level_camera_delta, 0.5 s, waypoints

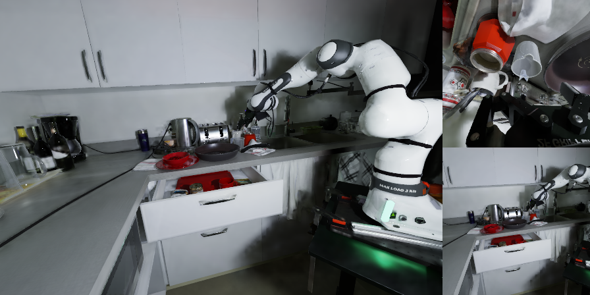R 142 175 1226, -39 83 41, -63 9 -77, 89. Camera 338, -2 24 97, 100 7 0

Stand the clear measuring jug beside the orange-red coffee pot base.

R502490485499497500499
